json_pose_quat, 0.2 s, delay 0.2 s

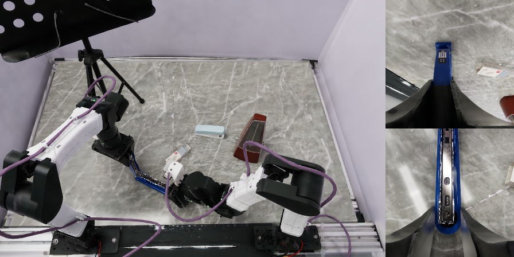R 157 56 19, 41 79 -47, 89 -46 0, 35. L 225 189 108, -1 -1 -100, 89 -46 -1, 25. Camera -183 8 952, 53 -3 -85, -2 -100 2
{"right": {"position": [0.157, 0.056, 0.019], "rotation": [0.270, -0.732, -0.443, -0.441], "gripper": 0.035}, "left": {"position": [0.225, 0.189, 0.108], "rotation": [0.001, 0.854, 0.520, -0.007], "gripper": 0.025}}

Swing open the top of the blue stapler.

{"right": {"position": [0.157, 0.055, 0.017], "rotation": [0.270, -0.734, -0.443, -0.439], "gripper": 0.022}, "left": {"position": [0.225, 0.190, 0.110], "rotation": [0.005, 0.853, 0.523, 0.000], "gripper": 0.022}}
